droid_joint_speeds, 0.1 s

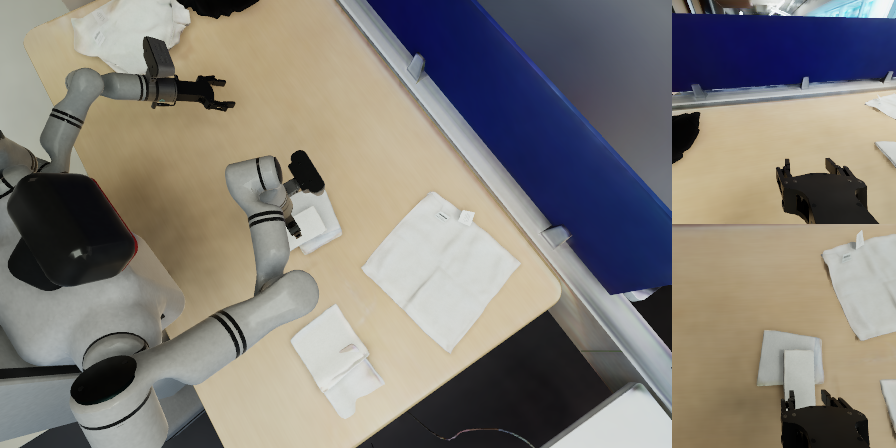R joints 69 111 -121 -69 -129 -93 250, 343 -45 106, 9 -1 -100, -13 -99 0, 50. L joints 2 -120 60 95 126 63 -129, 420 333 141, 78 -20 -59, -26 -96 -2, 64. Camera 235 -344 1069, 19 23 -96, 77 -63 0

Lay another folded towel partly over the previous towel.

[-0.13, 0.15, -0.26, -0.22, -0.38, 0.15, 0.35, 0.22, 0.00, 0.00, 0.00, 0.00, 0.00, 0.00, 0.00, 0.00]
